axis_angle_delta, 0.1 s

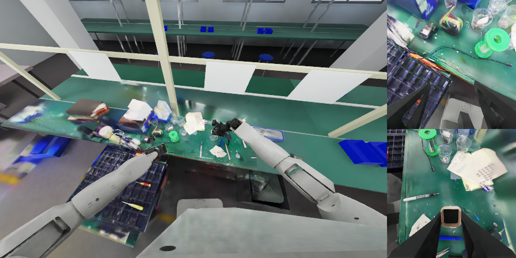R 637 -110 138, 24 58 -78, 94 -34 3, 37. L 490 331 127, 51 15 -85, 32 -95 2, 89. Base. Camera 157 62 896, 56 0 -83, -2 -100 -1

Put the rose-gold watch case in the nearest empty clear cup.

right position: 0.4 -1.9 -1.7; rotation: 0.24 0.38 -0.89 3.0; gripper: 2.5
left position: 4.5 -3.3 1.2; rotation: 0.16 -0.20 -0.97 7.4; gripper: 9.0
base: 0.0 0.0 0.0
